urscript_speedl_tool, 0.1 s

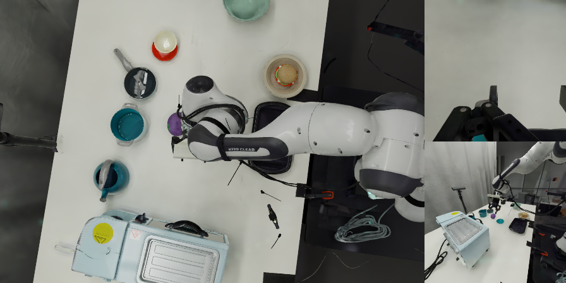R -46 1225 22, -7 85 -52, -100 -5 6, 67. Camera 1378, 1 100 6, 100 -1 0

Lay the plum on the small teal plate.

speedl(in_tool([-0.121, 0.064, -0.048, 0.07, -0.17, -0.09]), a=5)
rq_move(40)
